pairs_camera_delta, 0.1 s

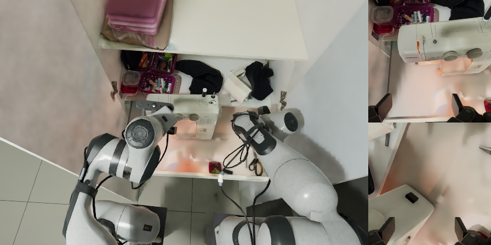R 256 32 1073, -31 10 95, 44 90 5, 90. L -103 19 861, 0 -3 100, 99 12 0, 90. Camera 1168, 2 -42 -91

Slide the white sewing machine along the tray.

R: position x=-22 y=-22 z=+69 rotation rx=-10.4 ry=-6.1 rz=+15.8
